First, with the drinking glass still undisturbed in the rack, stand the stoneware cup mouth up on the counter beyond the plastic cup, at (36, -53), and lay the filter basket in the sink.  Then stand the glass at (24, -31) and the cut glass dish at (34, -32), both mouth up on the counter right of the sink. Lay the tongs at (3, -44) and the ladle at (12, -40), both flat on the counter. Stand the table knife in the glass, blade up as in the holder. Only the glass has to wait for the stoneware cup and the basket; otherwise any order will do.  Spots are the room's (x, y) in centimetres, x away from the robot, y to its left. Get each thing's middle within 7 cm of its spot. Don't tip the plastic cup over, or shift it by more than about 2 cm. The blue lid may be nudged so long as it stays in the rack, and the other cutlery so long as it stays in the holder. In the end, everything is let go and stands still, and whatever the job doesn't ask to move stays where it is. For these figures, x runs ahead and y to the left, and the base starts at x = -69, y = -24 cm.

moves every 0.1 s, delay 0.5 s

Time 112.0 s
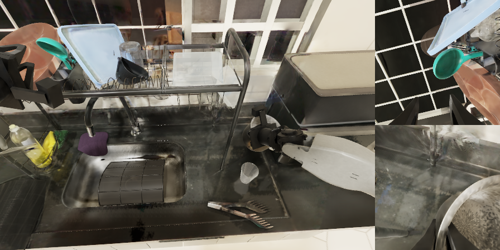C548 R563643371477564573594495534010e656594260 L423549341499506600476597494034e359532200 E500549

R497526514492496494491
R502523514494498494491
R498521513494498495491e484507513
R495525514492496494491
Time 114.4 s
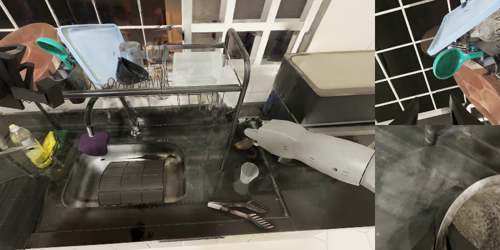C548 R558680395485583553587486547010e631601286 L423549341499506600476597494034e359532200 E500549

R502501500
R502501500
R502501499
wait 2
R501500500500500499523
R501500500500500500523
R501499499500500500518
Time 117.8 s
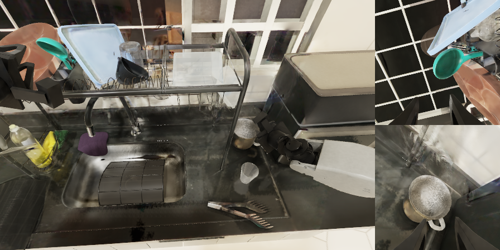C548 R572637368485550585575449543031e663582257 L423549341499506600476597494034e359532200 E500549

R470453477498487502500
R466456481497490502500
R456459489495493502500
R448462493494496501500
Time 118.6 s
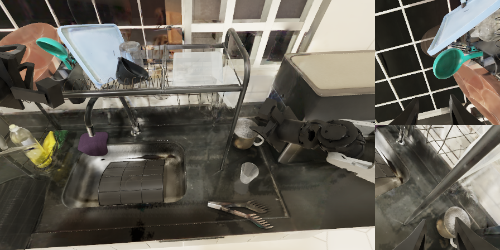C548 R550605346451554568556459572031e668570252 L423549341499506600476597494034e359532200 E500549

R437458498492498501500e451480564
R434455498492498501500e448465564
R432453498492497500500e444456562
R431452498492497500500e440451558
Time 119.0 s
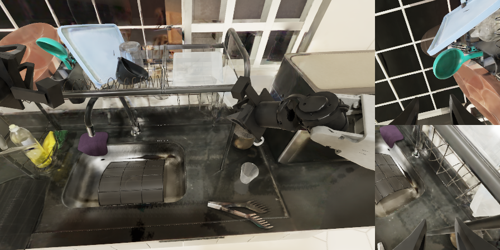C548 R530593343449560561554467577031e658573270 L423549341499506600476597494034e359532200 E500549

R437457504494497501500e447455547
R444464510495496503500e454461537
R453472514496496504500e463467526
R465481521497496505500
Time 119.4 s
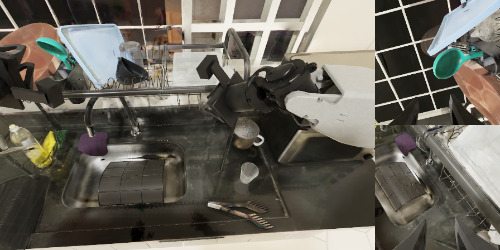C548 R512583342447566554554477581031e644568289 L423549341499506600476597494034e359532200 E500549

R474489526497496506500
R477495531497497506500e484488509
R484499521497498504500e491480505
R485494519499497504500
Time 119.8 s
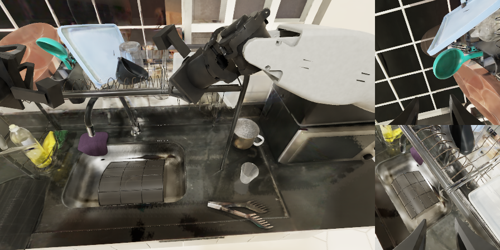C548 R491571344444569545551485585031e628556304 L423549341499506600476597494034e359532200 E500549

R480482520500496507500
R482491522499498505500e487481506
R486496517498498503500e490476504
R490494513499498502500
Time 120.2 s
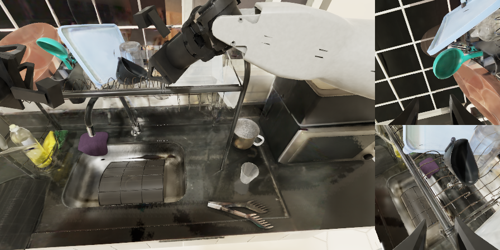C548 R481570354437567538547494588031e619552309 L423549341499506600476597494034e359532200 E500549

R491483511501499504500
R493492507e495485501
R494497506500499502500e495484501
R494495507
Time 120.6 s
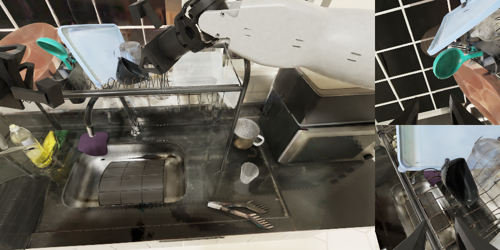C548 R474569360431564533543499590031e615547311 L423549341499506600476597494034e359532200 E500549

R493489507500499502500
R494493507500499502500
R494496507
R496496504500499501500
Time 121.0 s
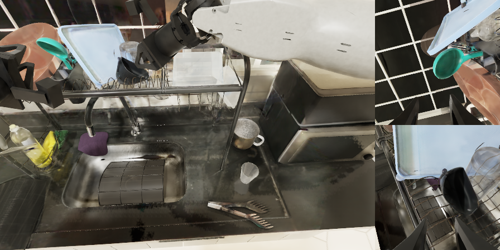C548 R471568364428562531541502591031e613543312 L423549341499506600476597494034e359532200 E500549

R497496502
R499497501
R500497501
R499497501
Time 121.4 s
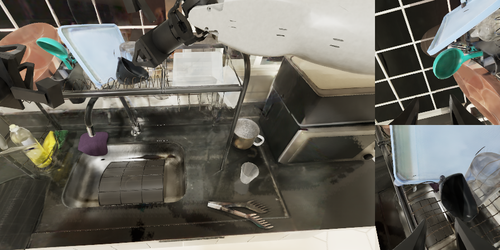C548 R469566366427561530540503592031e611541312 L423549341499506600476597494034e359532200 E500549

R499497501
R499497500
R500498500
R500498500
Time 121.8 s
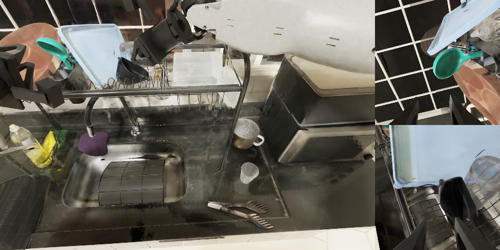C548 R468566367426561529539503592031e610541313 L423549341499506600476597494034e359532200 E500549

R500498500
R500498500
R500498500
R500498500
R500498500
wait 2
R493504503499498502495 L500499506500500500496
R487510506498496503495 L500499512
R479516510498495503500 L501500522
R476523508498495502500 L498500527
R479520506498496501500 L499500524
R484513503 L500502520
R489508503e488510504 L500500518
R491506502e491511503 L499499517
R493506501 L500500514
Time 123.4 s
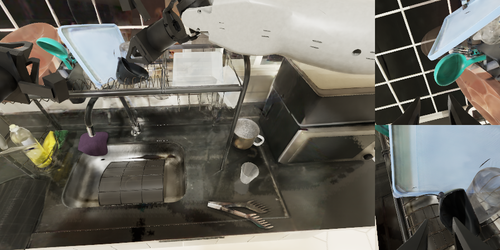C548 R463568370422557525533506594026e606543314 L424549346500506600475597495031e358536205 E500549

R496509502 L500499511
R497506501 L500499507
R496504500 L500498507
R497504501 L499499508
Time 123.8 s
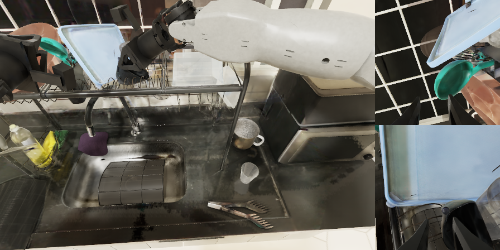C548 R456572371420556521530507595026e600546317 L424549353500506600475597495031e357544213 E500549

R496505501 L499499509
R496505501 L500500508
R497504500 L500499505
R499503500 L500498503
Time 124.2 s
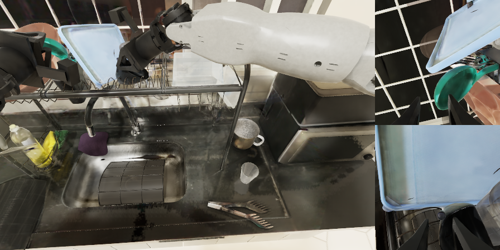C548 R455574372420556521530507595026e598548317 L424549357500505600476597495031e357547217 E500549

L499498501
L499498501
L499498501
L499498501
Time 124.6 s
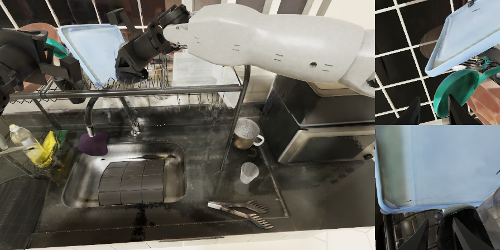C548 R453575372420557521530507595026e597549317 L424550360499506600476597494031e357550220 E500549

L499498501
hold
hold
hold
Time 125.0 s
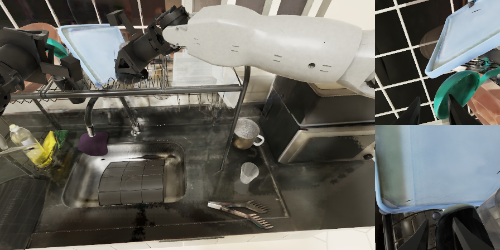C548 R453575372420557521530507595026e596549317 L424550360500506600476597494031e357551220 E500549

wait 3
R500498498500500500474 L500498500500500500469
R499498497500500500474 L500498500500500500469
R499498498500500500489 L500498500500500500485
R500499500501500500494 L501498500500500500494
R500499500501500500494 L501498500500500500494
R500499501501500500494 L501498499501500500494
R500496501 L500496498
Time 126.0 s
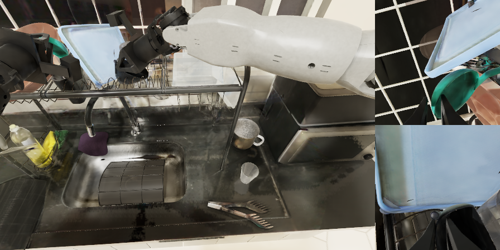C548 R453576372420557520530508595009e596549317 L424550360499506600476597494011e357551220 E500549

R500493500 L500493497
R501486500 L500488494
R502480499 L500483491
R504475498 L501476488
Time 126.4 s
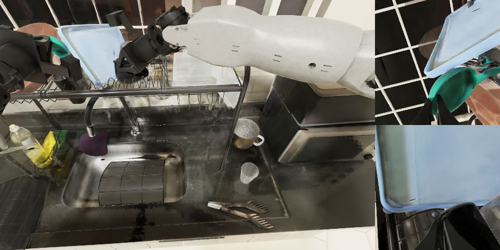C548 R453575371420557520530509595006e597549317 L424550360499506600476597494006e357551220 E500549

R506468498 L502473487
R510460495 L504469485
R514456493 L505465483
R516456492 L506461481503501501494
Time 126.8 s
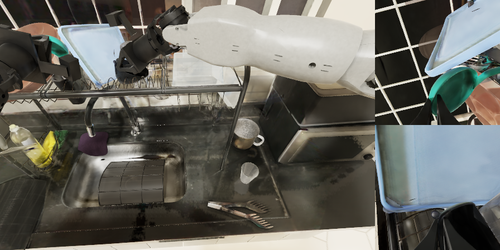C548 R453575371421558520530509595006e597549317 L423549360499507600477597493006e357550220 E500549

R517456493 L503467481
R512469495e512472493 L500477484
R507480497e508474494 L499483486
R504486498 L498486488
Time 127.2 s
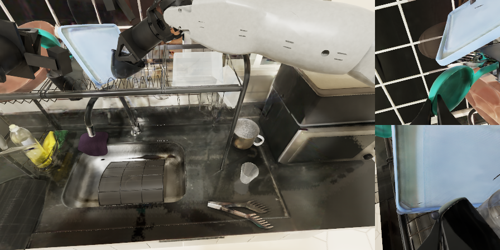C548 R456565369421557520530508595003e599544317 L423542356498508600477597492007e357545216 E500549

R502485496 L499487490
R501490497 L499489492
R501492497e502487497 L500493495
R500493498e501486497 L500493495
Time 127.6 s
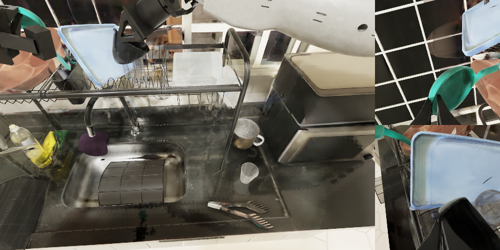C548 R461553368421558521531508595002e603537315 L424532349499507600477597493007e357540210 E500549

R500492499 L500493494
R499490498 L500491492
R500493498 L499492493
R500493498 L500494496
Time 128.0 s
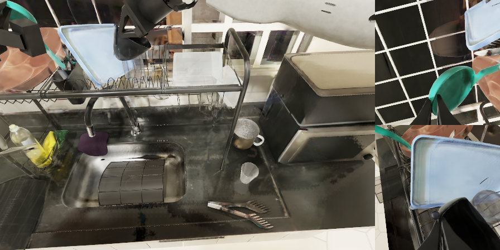C548 R462551368421558521531507595002e604533314 L424529346499507600477597493007e358537206 E500549

R499494498 L500496498
R500495499 L500498499
R500497500 L500498499
L501497499
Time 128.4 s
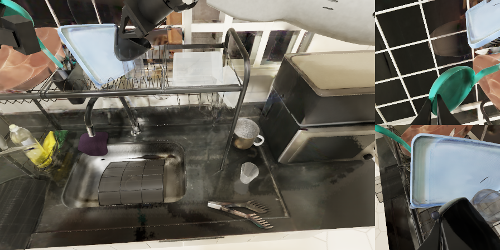C548 R462551368421558521531507595002e604531313 L424527344499506600477597494007e358535204 E500549

L501497499
R500498500 L500498499
hold
L500498500
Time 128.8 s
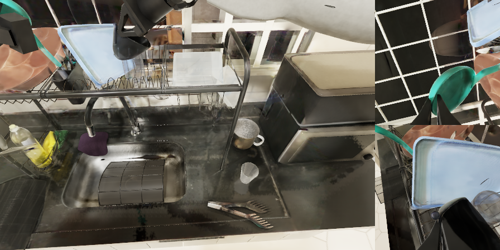C548 R462550367421557521531507595002e605531313 L424526343499506600477597494007e358534203 E500549

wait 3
R507500493501502500498 L499499497498501498494
R514501487501505499498 L498499494496502496494
R523502480502507499498 L496498491494502494494
R528503478503508499498 L494496489493501494494
R529503474502508499498 L494495489492502493494
R518502484501505499498 L495495493496501496494
R517501484502505499498 L495495493496501496494
R521501481503507499498 L494498492493501494494
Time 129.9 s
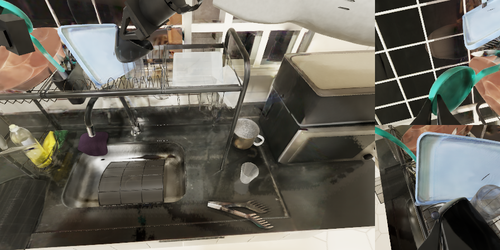C548 R465550363422558525535506594002e609531312 L424527342502511599480598490007e359534200 E500549

R525503469502507499498 L493496489492502492494
R520501482502505499498 L492494493495501495494
R520502484502505499498 L492494493495501495494
R523504481502507500498 L494497491493501493494
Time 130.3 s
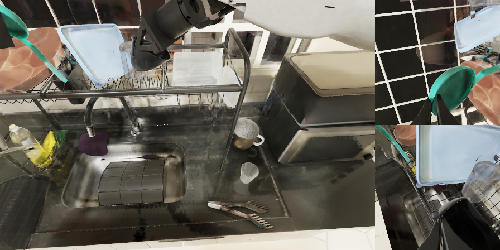C548 R475552356426558535545503589002e620531307 L424527337507519598487598482007e360531194 E500549

R524508471502507499498 L494497489492502492494
R518505483501505499498e515510492 L493495493495501495494
R514512487500501501498e514520493 L494496494496500495494
R514521485499500504498 L497500492493501494494
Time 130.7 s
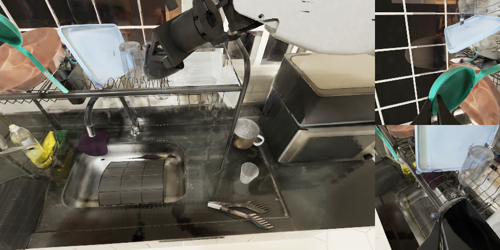C548 R483553348431558543553499585002e627531302 L422528334511529595495596472007e361530190 E500549

R517536479497500503498 L497501491492502493494
R516534482497499504498 L498503495495502494494
R513531485498498505498 L502507497497501495494
R512533485497498505498e519537485 L506513497496501495494
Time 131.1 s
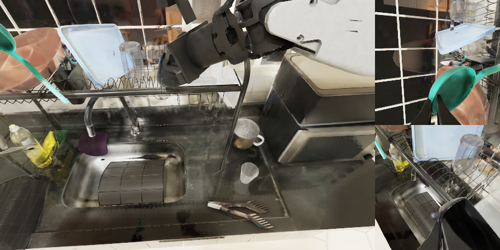C548 R491553339434556551559496581002e634533298 L421528330517536592503593463007e362530186 E500549

R509526489497499503498e512530489 L505507498498501497494
R505530493496501504498e508530492 L507509498498501498494
R504536495495502505498 L509513499498502497494
R504539495494503505498 L511518499497502496494
